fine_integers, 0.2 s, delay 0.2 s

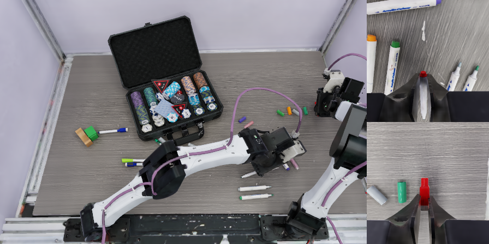R 422 -471 38, 71 -2 -71, -2 -100 1, 11. L 185 -234 41, 13 -46 -88, -95 -31 2, 8. Camera -159 8 951, 50 2 -86, -1 -100 -3
42227,-47143,3750,28830,-189,11948,1115,18455,-23373,4128,22556,-16303,5484,830

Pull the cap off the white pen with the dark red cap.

42158,-46839,2155,29011,113,12026,0,18400,-23641,1809,22752,-16368,5606,0
